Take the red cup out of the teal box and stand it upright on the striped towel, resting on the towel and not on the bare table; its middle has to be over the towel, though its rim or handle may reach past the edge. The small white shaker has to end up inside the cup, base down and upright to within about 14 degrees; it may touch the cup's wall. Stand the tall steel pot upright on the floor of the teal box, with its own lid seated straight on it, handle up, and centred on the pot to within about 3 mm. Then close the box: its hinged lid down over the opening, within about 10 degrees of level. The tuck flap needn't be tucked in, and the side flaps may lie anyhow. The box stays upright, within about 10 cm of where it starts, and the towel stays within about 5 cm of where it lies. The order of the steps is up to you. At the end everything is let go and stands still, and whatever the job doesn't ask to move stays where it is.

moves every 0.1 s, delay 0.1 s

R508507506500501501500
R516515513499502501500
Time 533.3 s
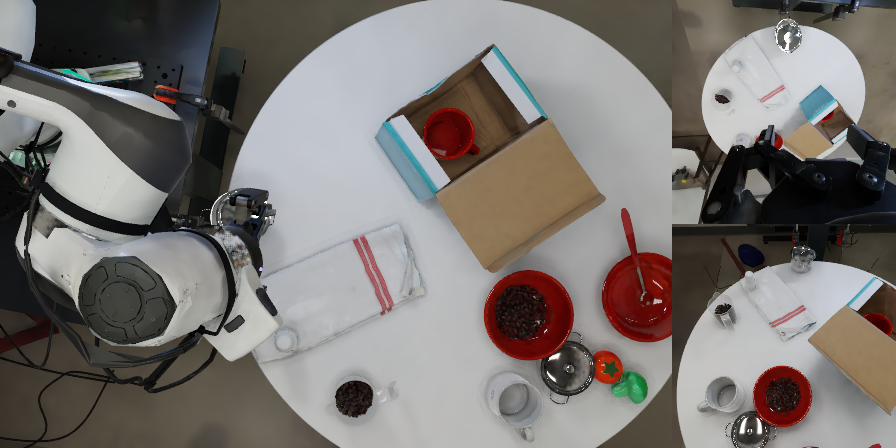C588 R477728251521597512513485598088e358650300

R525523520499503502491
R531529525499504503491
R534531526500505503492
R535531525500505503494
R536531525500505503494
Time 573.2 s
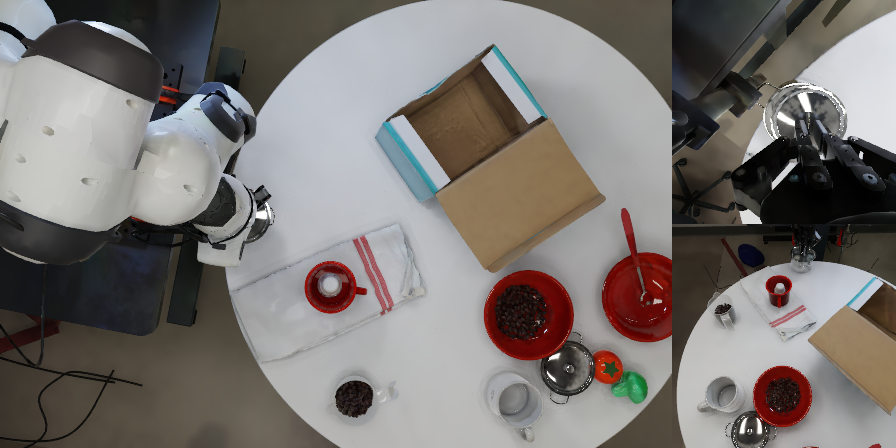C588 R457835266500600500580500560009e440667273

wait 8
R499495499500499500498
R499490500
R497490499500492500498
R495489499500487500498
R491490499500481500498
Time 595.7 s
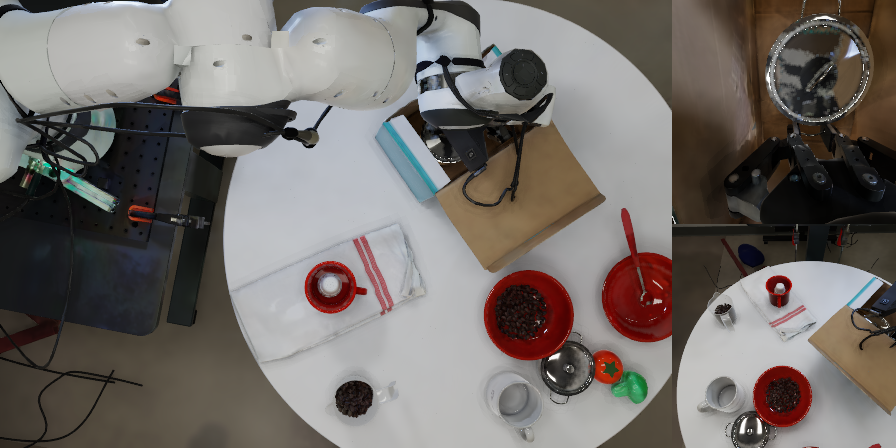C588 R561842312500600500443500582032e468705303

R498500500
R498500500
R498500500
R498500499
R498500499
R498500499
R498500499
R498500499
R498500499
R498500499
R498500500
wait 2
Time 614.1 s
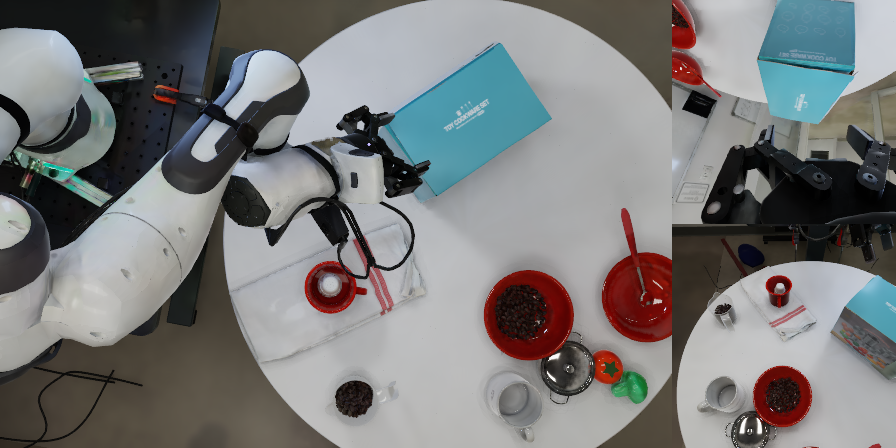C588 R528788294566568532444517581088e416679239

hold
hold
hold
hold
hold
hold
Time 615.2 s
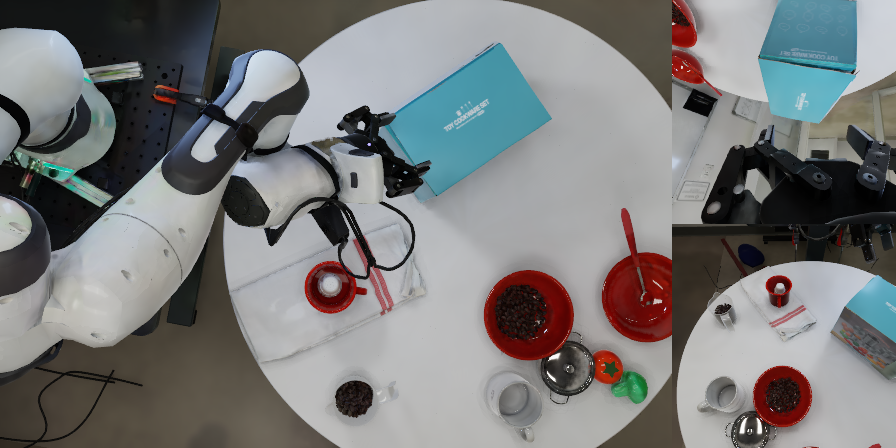C588 R528787294567567532444517581088e416679239

hold
hold
hold
hold
hold
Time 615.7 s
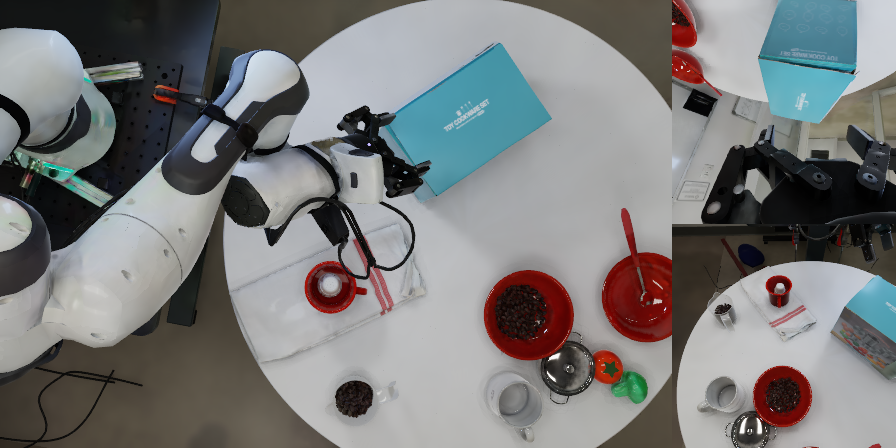C588 R528787294567567532444517581088e416679239

hold
hold
hold
hold
hold
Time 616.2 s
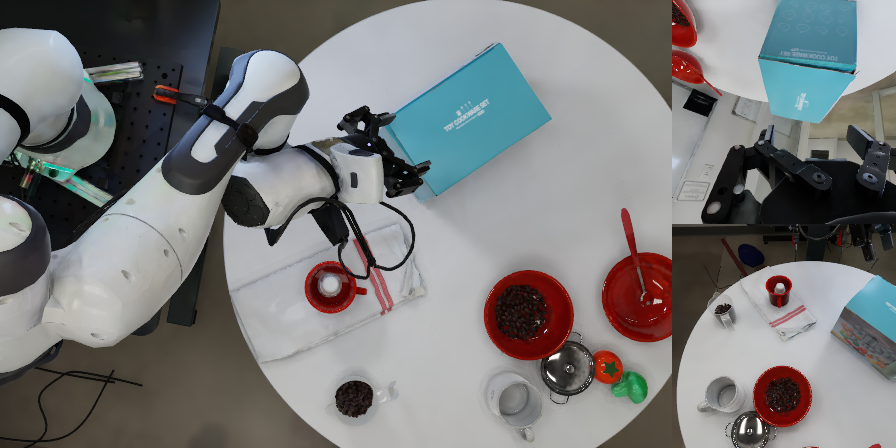C588 R528787294567567532444517581088e416679239

done
